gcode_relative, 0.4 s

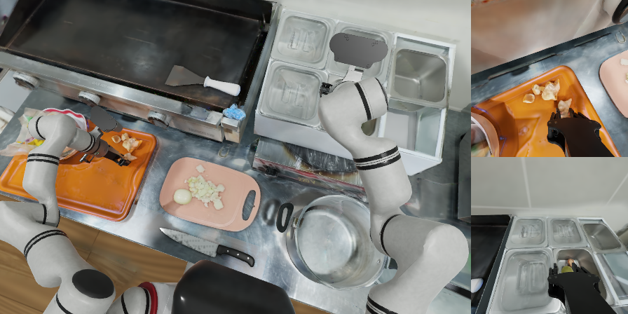R 608 -107 341, 67 -7 -74, -3 -100 8, 44. L 330 500 39, 15 -7 -99, -39 -92 0, 29. Camera 146 20 901, 34 11 -93, 31 -95 0

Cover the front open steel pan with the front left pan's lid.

T1 G91 G1 X-5.9 Y20.3 Z3.4 A1.0 B-0.7 C0.8 S29.4
T2 G91 G1 X-0.6 Y-0.3 Z17.9 A0.0 B0.0 C0.0 S22.2
